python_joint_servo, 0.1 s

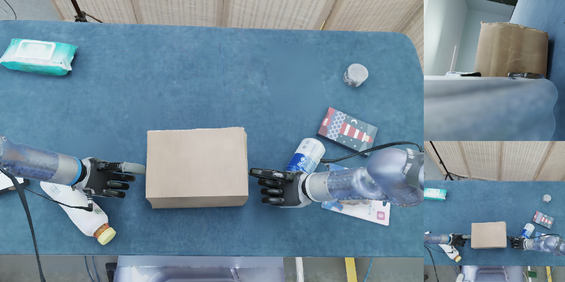R joints 62 -69 0 -90 8 -11 58, 348 -110 94, 45 89 3, 17 -6 -98, 42, tips -9 99 110, -24 136 132, -26 82 77, -42 82 68, -57 81 56. L joints -42 -74 -29 -78 53 -34 -85, 344 142 95, 28 -96 2, 18 3 -98, 42, tips 7 94 117, 25 131 139, 34 77 102, 40 80 69, 56 80 59. Camera 148 7 758, 38 -3 -92, 2 -100 4
right.servo_j([1.078, -1.196, -0.007, -1.572, 0.143, -0.183, 1.007])
right.gripper.move(0.042)
right.move_thumb(-0.009, 0.099, 0.110)
right.move_index(-0.024, 0.136, 0.132)
right.move_middle(-0.026, 0.082, 0.077)
right.move_ring(-0.042, 0.082, 0.068)
right.move_little(-0.057, 0.081, 0.056)
left.servo_j([-0.741, -1.296, -0.504, -1.360, 0.931, -0.585, -1.490])
left.gripper.move(0.042)
left.move_thumb(0.007, 0.094, 0.117)
left.move_index(0.025, 0.131, 0.139)
left.move_middle(0.034, 0.077, 0.102)
left.move_ring(0.040, 0.080, 0.069)
left.move_little(0.056, 0.080, 0.059)

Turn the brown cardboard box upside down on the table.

right.servo_j([1.065, -1.187, -0.003, -1.571, 0.138, -0.188, 0.999])
right.gripper.move(0.039)
right.move_thumb(-0.009, 0.098, 0.110)
left.servo_j([-0.729, -1.294, -0.511, -1.354, 0.925, -0.595, -1.478])
left.gripper.move(0.039)
